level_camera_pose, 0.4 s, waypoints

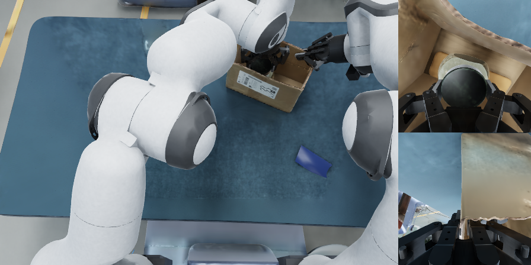R 296 895 604, -62 71 35, -49 0 -87, 7. L 178 934 586, 2 100 -5, 100 -2 -6, 61. Camera 1041, -1 93 37, 100 1 0
R574724401438571535451500413007 L545733397502600495600498494061

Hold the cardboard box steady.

R574724401438571535451500413005 L545734398500600500600500495076
